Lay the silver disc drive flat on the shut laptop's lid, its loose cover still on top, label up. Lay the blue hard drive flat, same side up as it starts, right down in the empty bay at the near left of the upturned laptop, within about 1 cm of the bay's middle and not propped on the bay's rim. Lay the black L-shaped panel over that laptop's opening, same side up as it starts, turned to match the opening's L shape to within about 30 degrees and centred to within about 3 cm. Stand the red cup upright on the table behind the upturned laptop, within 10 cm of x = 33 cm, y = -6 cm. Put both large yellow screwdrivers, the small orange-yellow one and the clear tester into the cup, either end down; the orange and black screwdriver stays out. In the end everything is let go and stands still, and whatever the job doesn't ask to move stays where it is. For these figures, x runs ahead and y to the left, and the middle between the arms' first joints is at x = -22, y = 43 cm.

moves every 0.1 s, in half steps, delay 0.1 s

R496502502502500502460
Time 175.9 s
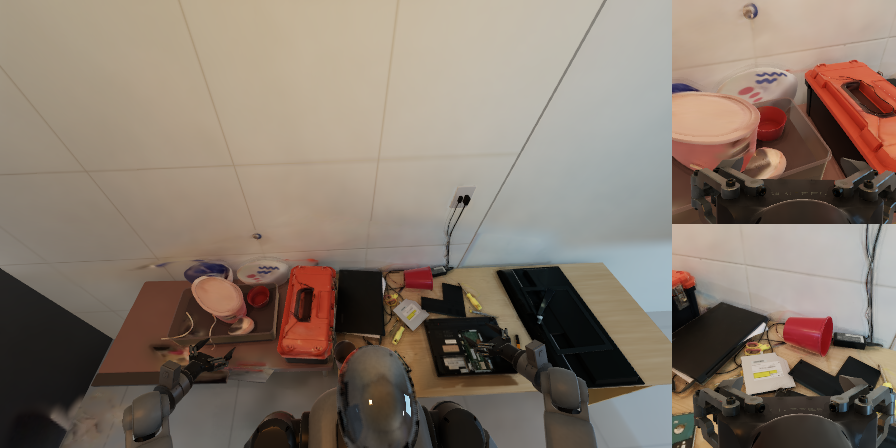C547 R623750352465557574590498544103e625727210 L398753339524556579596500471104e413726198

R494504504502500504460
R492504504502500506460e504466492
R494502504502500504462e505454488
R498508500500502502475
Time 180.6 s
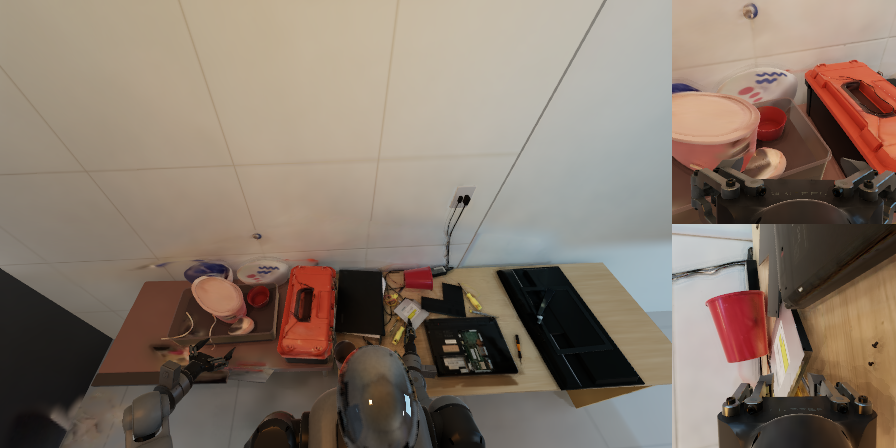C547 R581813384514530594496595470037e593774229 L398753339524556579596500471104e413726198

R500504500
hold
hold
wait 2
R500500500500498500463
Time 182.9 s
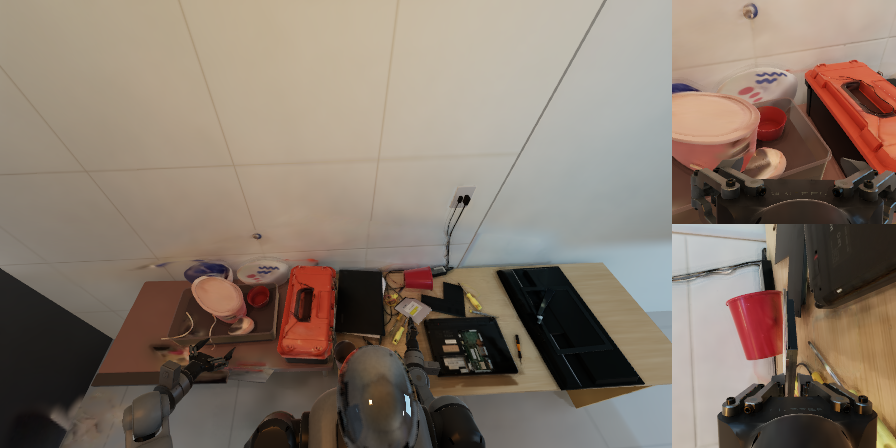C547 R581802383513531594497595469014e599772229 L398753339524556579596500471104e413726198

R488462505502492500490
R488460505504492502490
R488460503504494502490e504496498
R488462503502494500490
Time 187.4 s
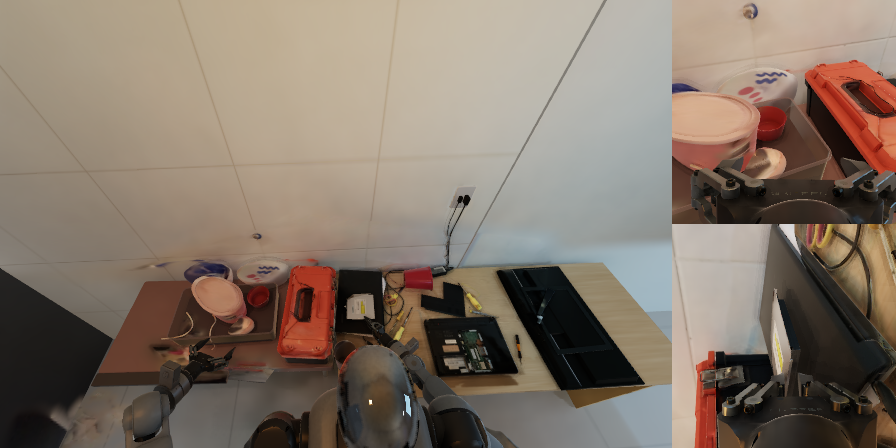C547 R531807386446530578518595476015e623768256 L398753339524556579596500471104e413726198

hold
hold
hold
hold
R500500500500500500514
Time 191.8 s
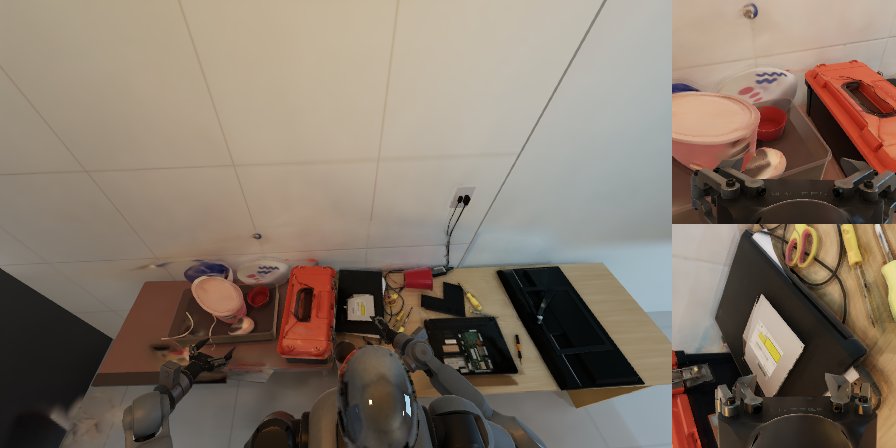C547 R539800376457565563542576451082e632761265 L398753339524556579596500471104e413726198

R498496500
hold
R498496500
R498496500
hold
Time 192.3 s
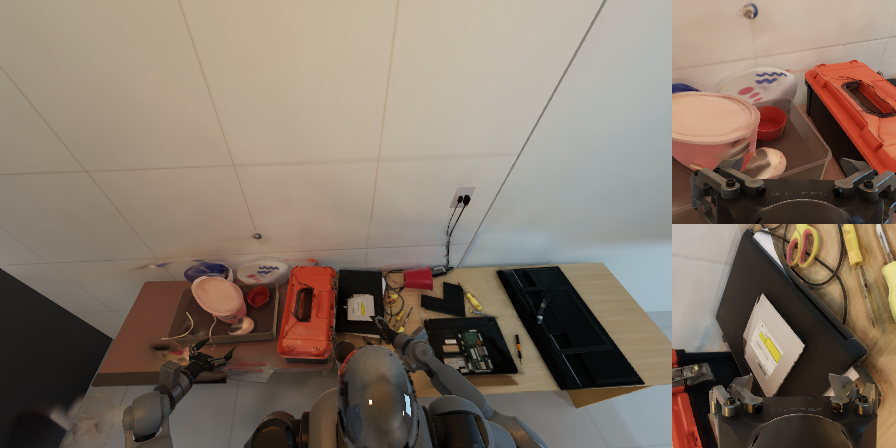C547 R539799376457564563542576451084e633760265 L398753339524556579596500471104e413726198

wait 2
R506500498502498496500e506494498
R519500489509486482500e522472495
R535500474518470465500e544444490
R544504458522454453500e559414487
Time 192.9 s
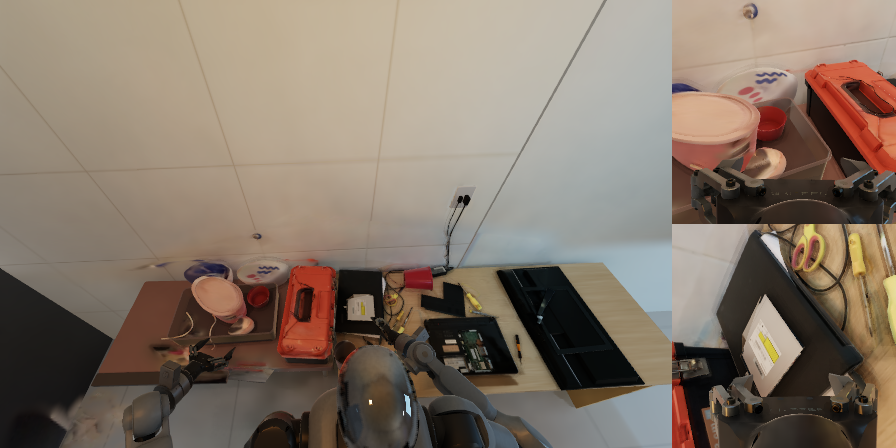C547 R543799374458565563558573463084e638753264 L398753339524556579596500471104e413726198

R547512436519440443500e566392493
R548520417517430435500e564376503
R547528401511424431500e555368517
R549532391503424432500e543370528
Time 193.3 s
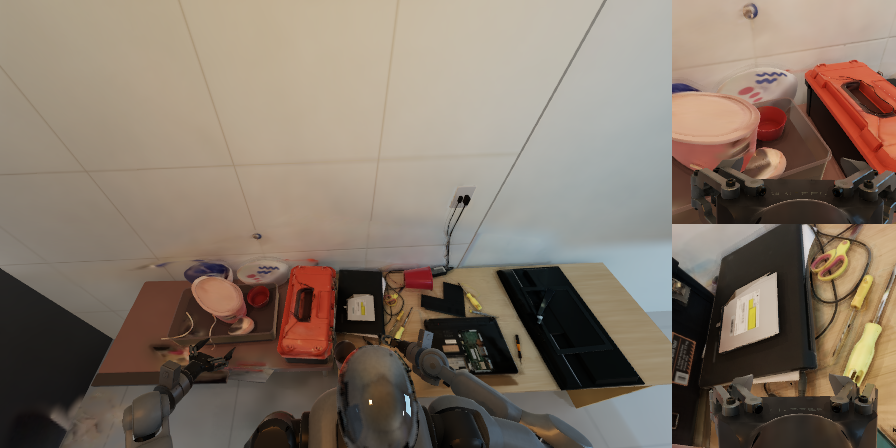C547 R553802359462577552592538510084e649731265 L398753339524556579596500471104e413726198

R553530395497428438500e530380537
R551526409495438448500e518398537
R547518432494452458500e510422534
R528510455495472474500e503454524
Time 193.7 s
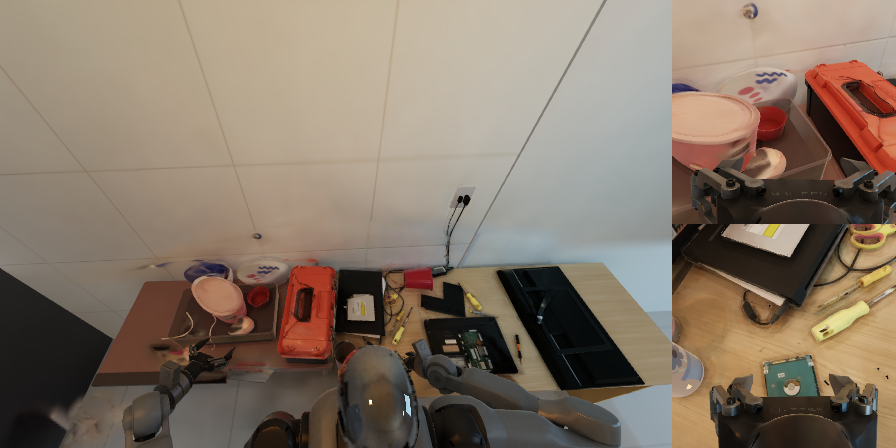C547 R563808340476591535586503552084e655711271 L398753339524556579596500471104e413726198

R509500488500490492500e500480508
hold
hold
hold
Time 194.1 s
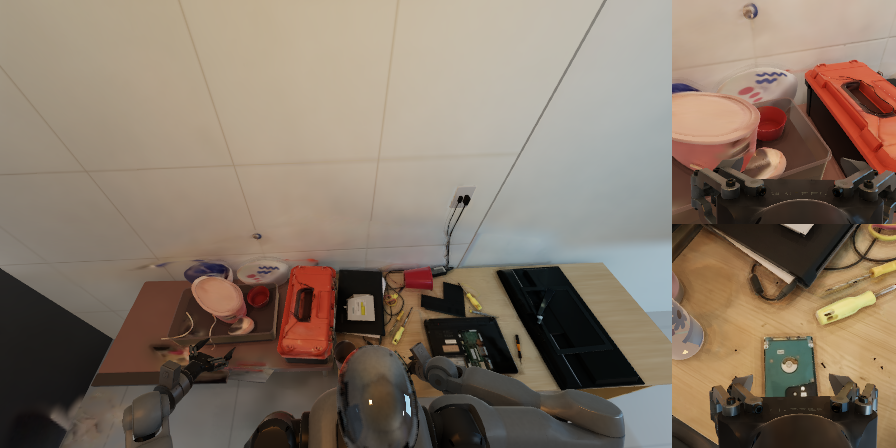C547 R564808338478592533583500555084e655707273 L398753339524556579596500471104e413726198

hold
hold
R510502501498500498500e500486508
R532502500496502492500e499456524
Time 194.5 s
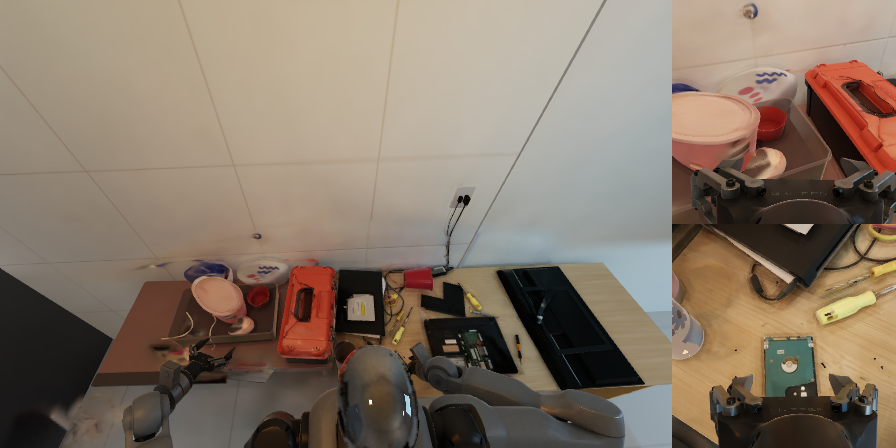C547 R565808338478592533583500556084e655703275 L398753339524556579596500471104e413726198

R548500504491506488500e497424550
R549494510489504485500e486406579
R524498505485500485500e472406612
R492502500486496491500e458424624
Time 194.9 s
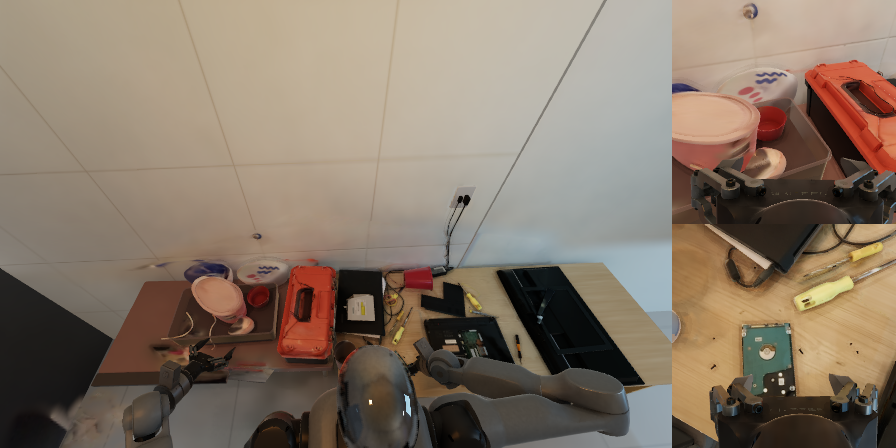C547 R572807339487595527585497553084e653691285 L398753339524556579596500471104e413726198

R464504496486494495500e452448619
R454506494488494499500e455472602
R462506494492494500500e469490564
R484504495e487498525
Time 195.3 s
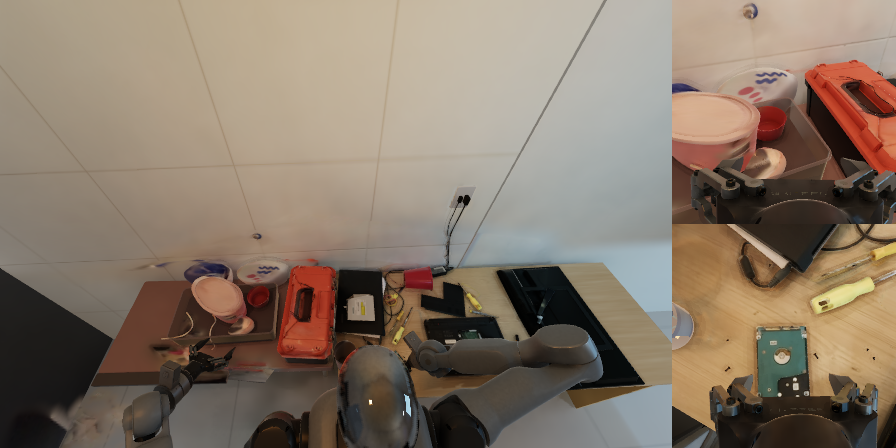C547 R565808338489598517583500557084e645681307 L398753339524556579596500471104e413726198

hold
hold
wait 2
R500520504e487498525
R498558506e460502572
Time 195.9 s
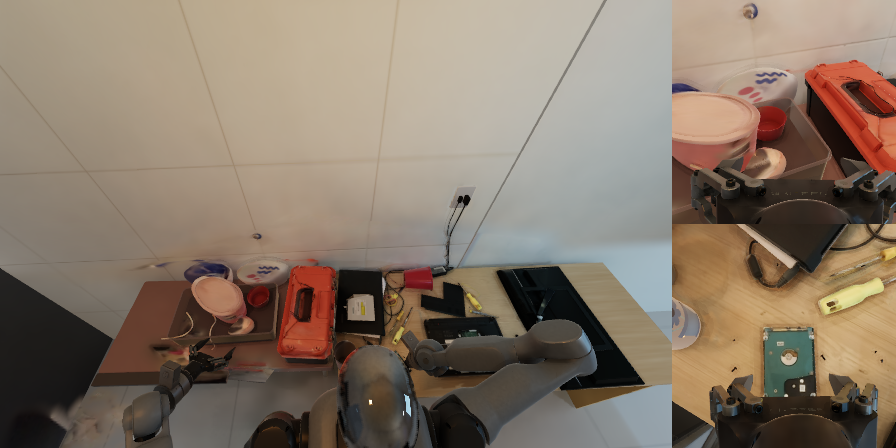C547 R564809339488598517582500557084e642681313 L398753339524556579596500471104e413726198

R500570504e450508581
R504542496e472508543
R502512498
hold
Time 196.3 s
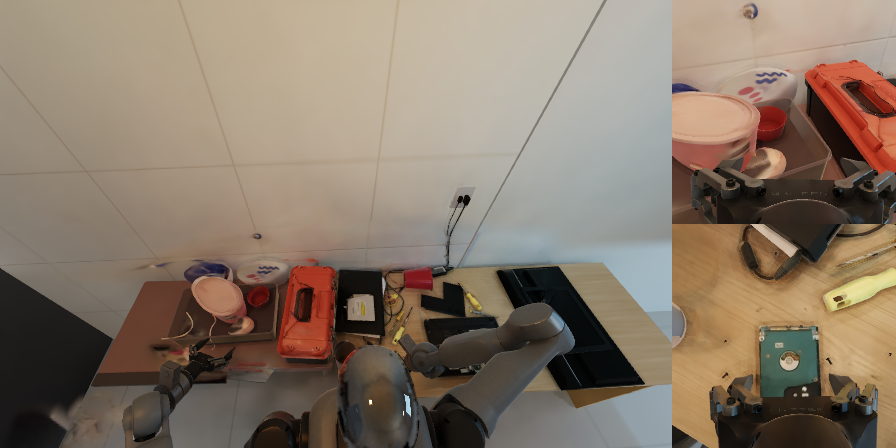C547 R564818339489598517582500557084e636681322 L398753339524556579596500471104e413726198

hold
hold
R500500500500500500460
R500500500500500500460
R500500500500500500460
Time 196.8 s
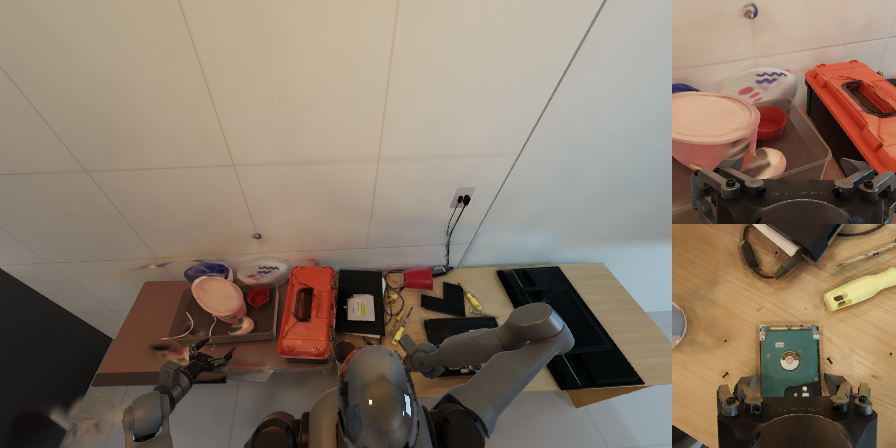C547 R564818339489598517582500557068e636681322 L398753339524556579596500471104e413726198

R500500500500500500460
R500500500500500500460
R500500500500500500460
R500488500
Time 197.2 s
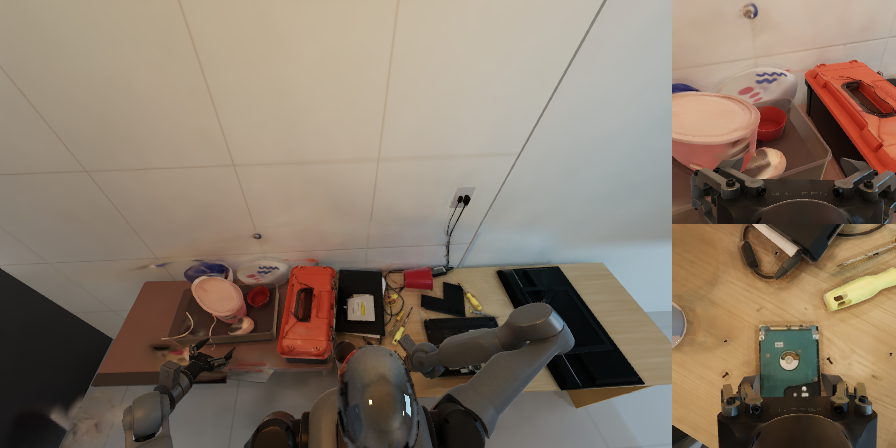C547 R564818339489598517582500557068e636681321 L398753339524556579596500471104e413726198

R500476500
R498468498
R498476498
R502478500512492501490
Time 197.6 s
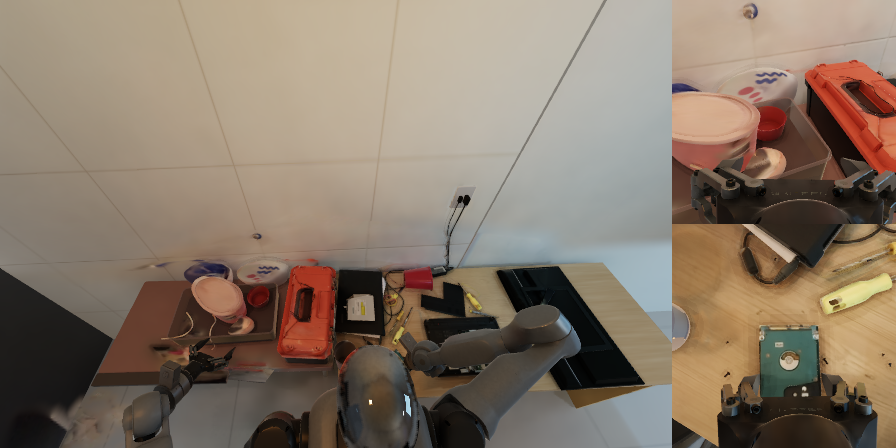C547 R564813340489598517582499557068e638679318 L398753339524556579596500471104e413726198

R508474498522486499490
R503480490516490499490
R504480492514486501490
R512476497518478499490
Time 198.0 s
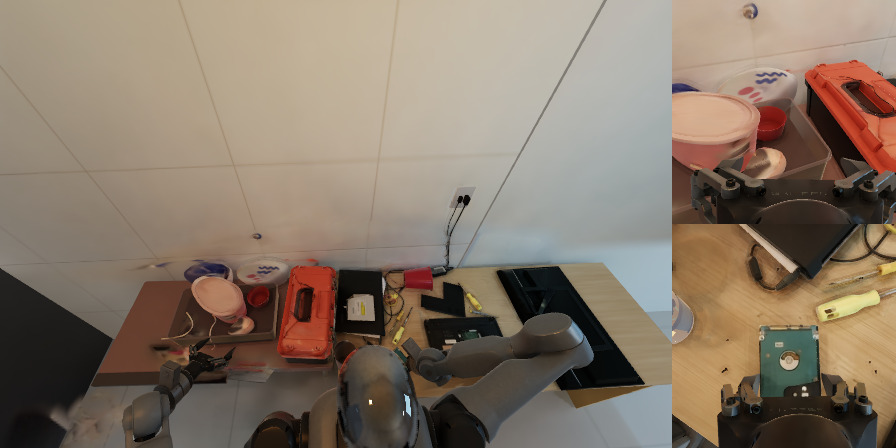C547 R566809341487595530576490564068e642678311 L398753339524556579596500471104e413726198

R508482494512484499490
R510484494508482500490
R514478497512474499490
R514482499508482498490
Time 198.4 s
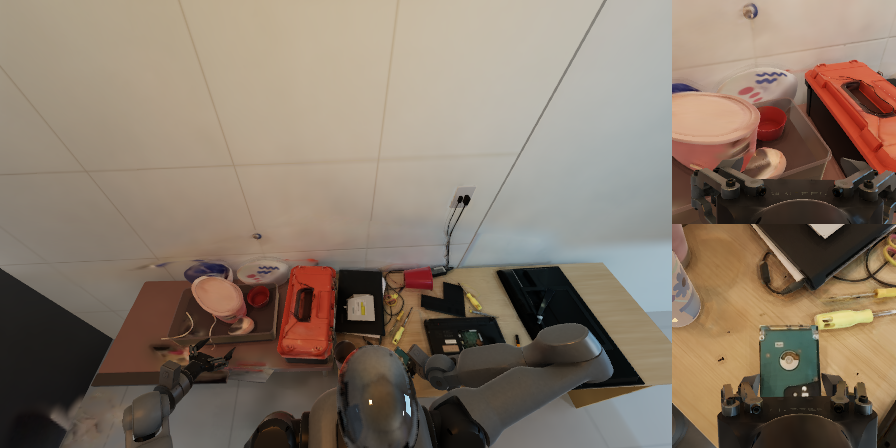C547 R568805340482592536564483575068e643672304 L398753339524556579596500471104e413726198

R514484497506480498490
R514480501506470498490
R518486499504480496490
R522486505502480494490
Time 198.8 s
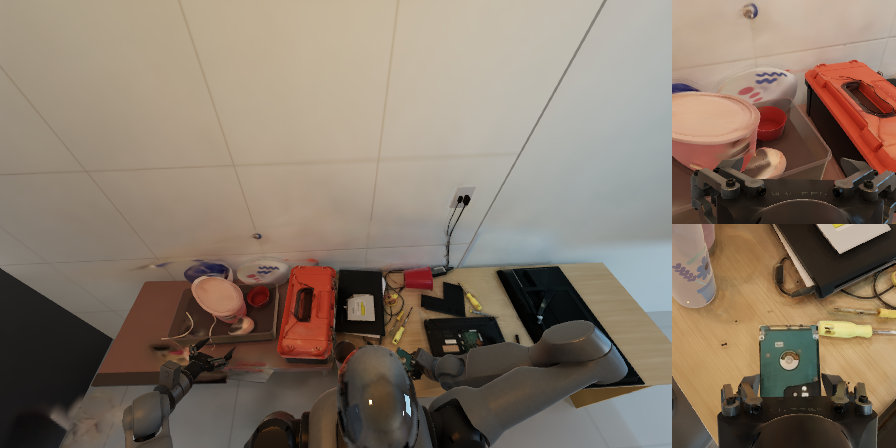C547 R571802340478591536551479583068e638661301 L398753339524556579596500471104e413726198

R520482499500470494490
R520486507502480494490
R520488505498480494490
R518484501494470494490
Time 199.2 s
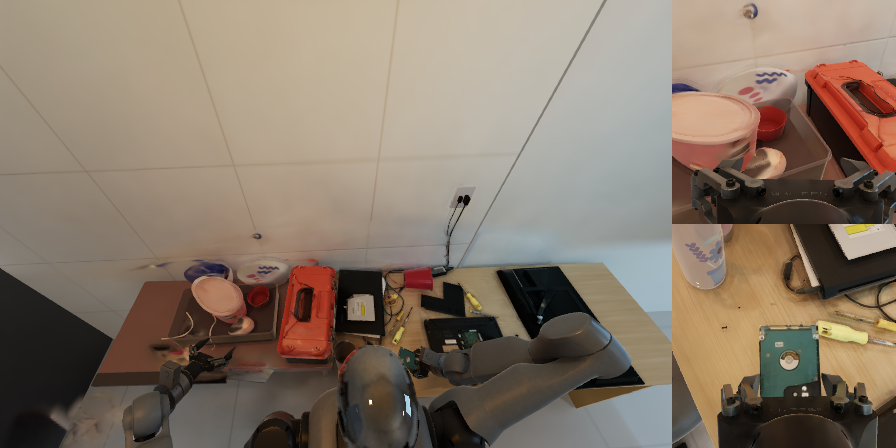C547 R573799339476592531537479591068e633652301 L398753339524556579596500471104e413726198

R520486509498480494490
R512494507
hold
hold
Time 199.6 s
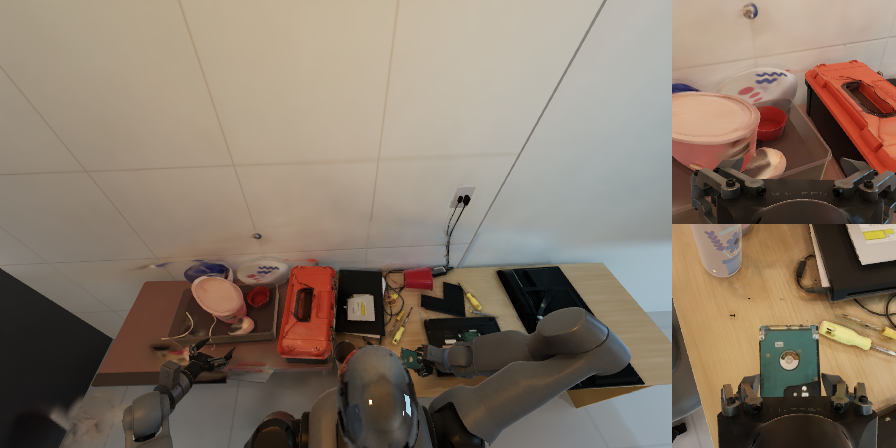C547 R575798339475593526526480595068e628646301 L398753339524556579596500471104e413726198

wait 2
R508504506e500502500
R535514516500494498490e500502506
R573526526498486496490e499504512
R614532530494482492490e497504516
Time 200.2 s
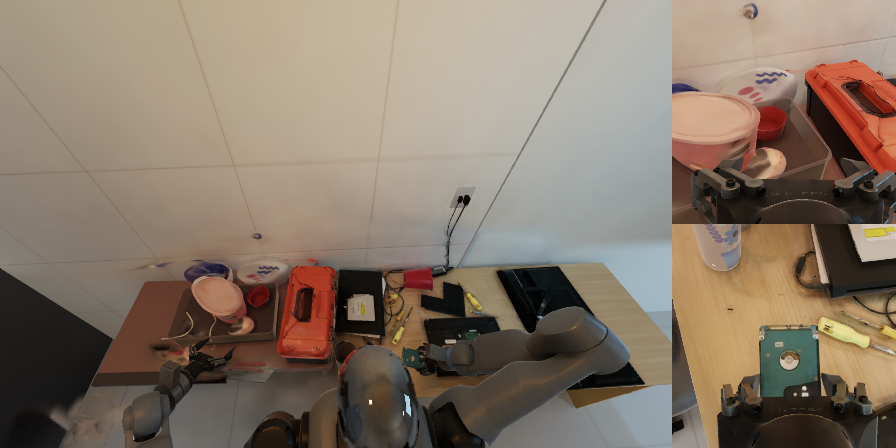C547 R581800342473593524520481596068e628647302 L398753339524556579596500471104e413726198

R647534523489478487490e495506518
R667528508485474483490e495506520
R666518492483476483490e495506518
R646508487483480483490e497506514
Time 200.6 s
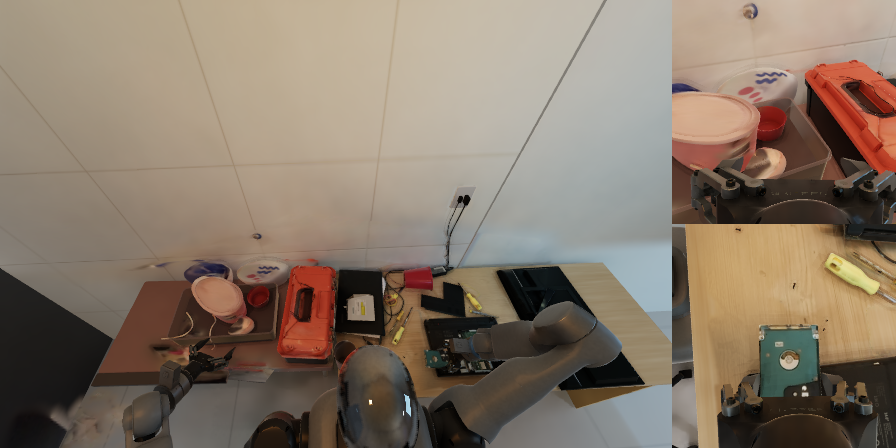C547 R611806342478597509500491600068e627648305 L398753339524556579596500471104e413726198

R597502487489488489490e499504510
R542500498498496494490e498502504
R510502497
hold
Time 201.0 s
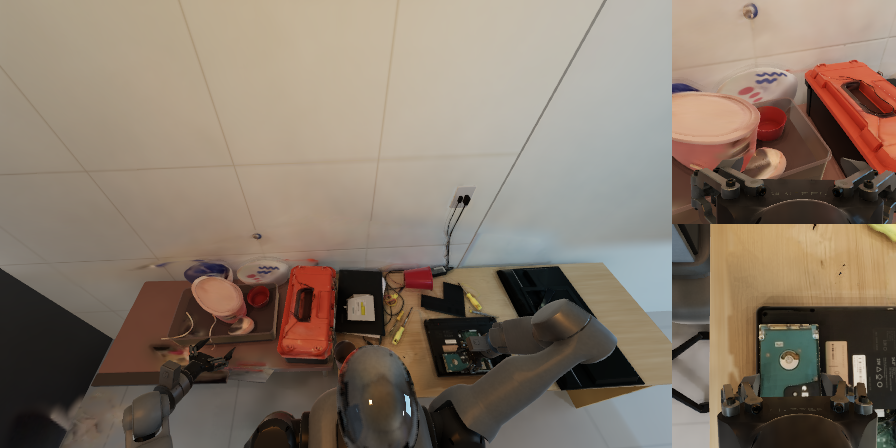C547 R623806340484599504494495600068e626648307 L398753339524556579596500471104e413726198

hold
hold
hold
hold
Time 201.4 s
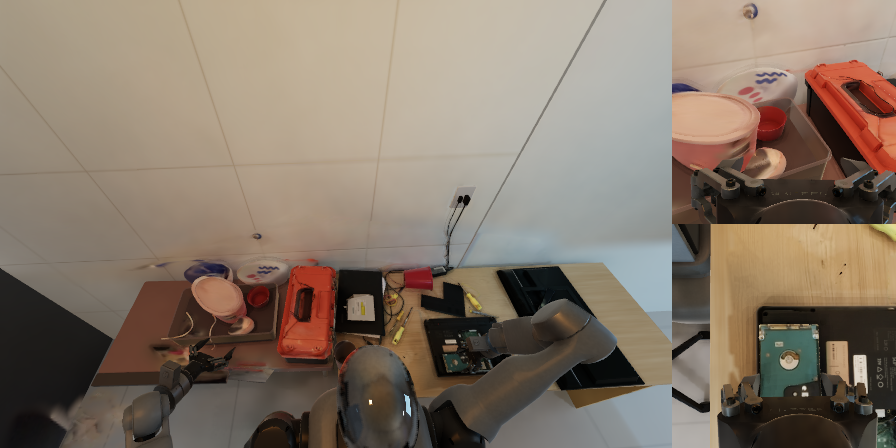C547 R623806340484599503494496600068e627649307 L398753339524556579596500471104e413726198

hold
R500510502e504510506
R500532502498502500490e513526515
R502538502e517532517
R502522500e510518509
R504506502
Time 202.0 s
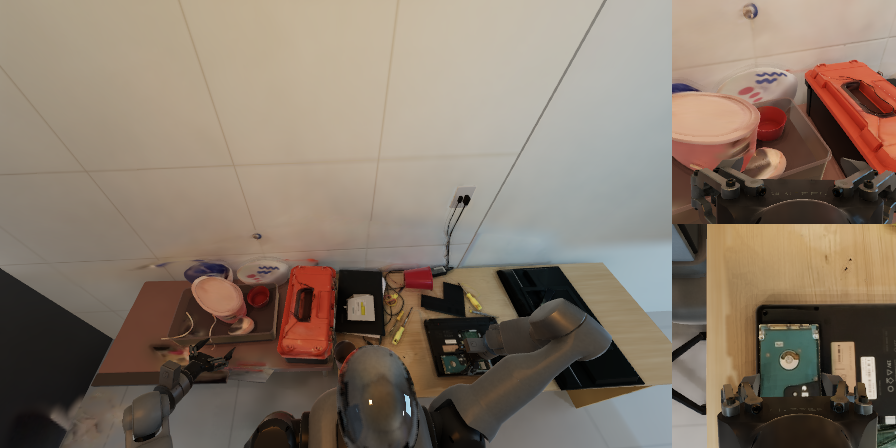C547 R622811340483599502495497600068e628652309 L398753339524556579596500471104e413726198

R502500504
hold
hold
hold
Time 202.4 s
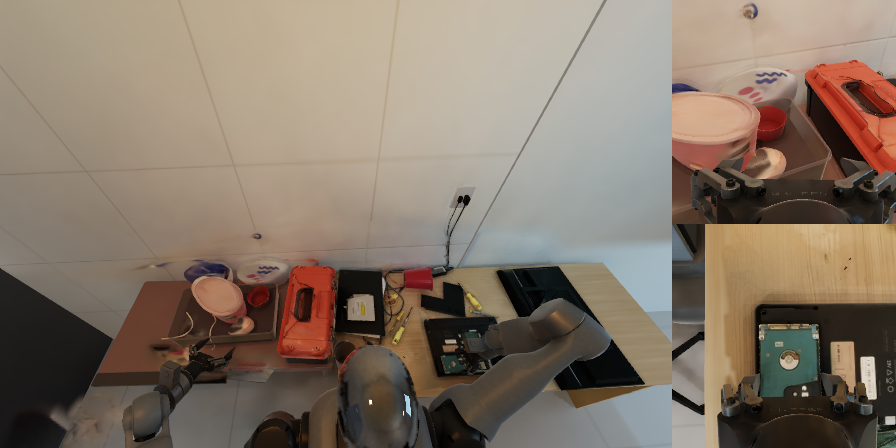C547 R622811340484599503495496600068e629653310 L398753339524556579596500471104e413726198

hold
hold
hold
R500488500500500500517
R500476498500500500517
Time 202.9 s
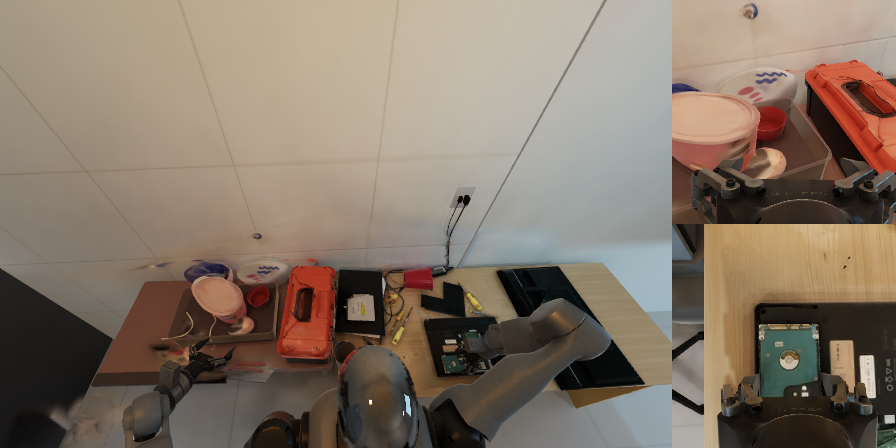C547 R623811340484599503495497600069e628652309 L398753339524556579596500471104e413726198

R500470500500500500515
R498474498500500500505
R498486498
R498496498
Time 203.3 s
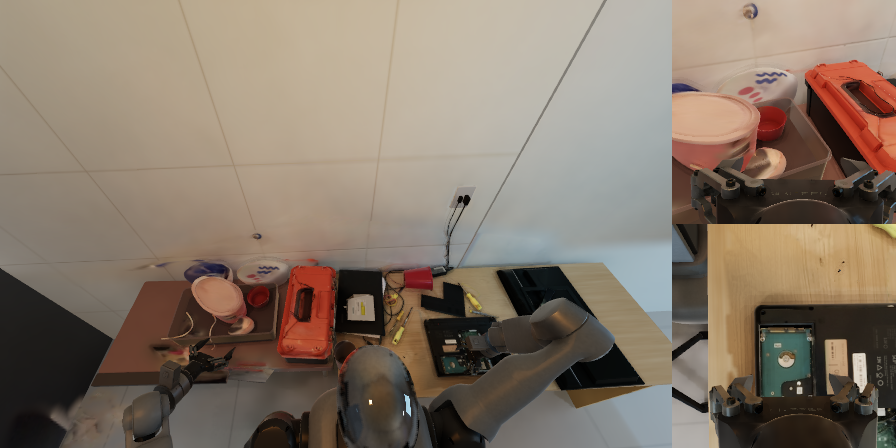C547 R623806341484599503495496600084e626649308 L398753339524556579596500471104e413726198

hold
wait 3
R510498505500502498500e494498506
R539496524497506490500e485500523
R579494554495510480500e472504545
